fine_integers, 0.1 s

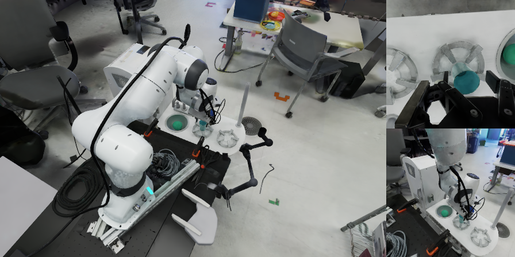R 600 2 84, -3 9 -100, 1 100 9, 68. Camera -208 -369 1154, 55 29 -78, 47 -88 0
59978,180,8421,-166,-31086,-1461,6795

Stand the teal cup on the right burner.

60945,270,6823,-145,-31385,-1433,6844
